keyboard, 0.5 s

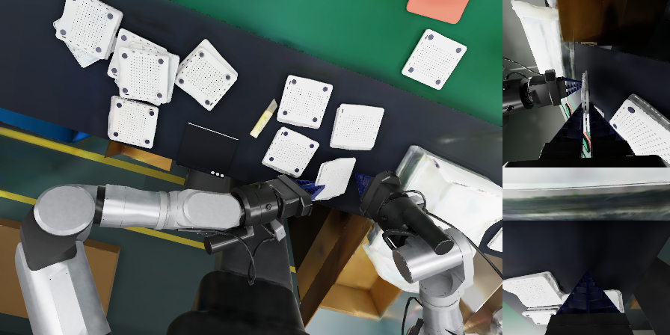R 278 754 -411, -14 99 5, -28 1 -96, 0. L 167 694 -407, 83 54 -13, -53 84 9, 11. Camera 767, 0 89 -46, 100 0 0

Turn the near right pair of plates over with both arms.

L> d11 f6 s3 q1 l2 x11
